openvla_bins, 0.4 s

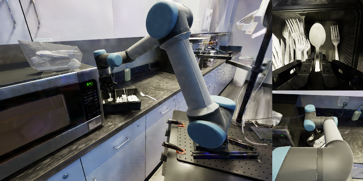R -182 28 929, 14 90 42, -98 19 -7, 9. Camera 493, -2 -91 -41

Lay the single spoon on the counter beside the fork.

147 109 140 136 168 148 0
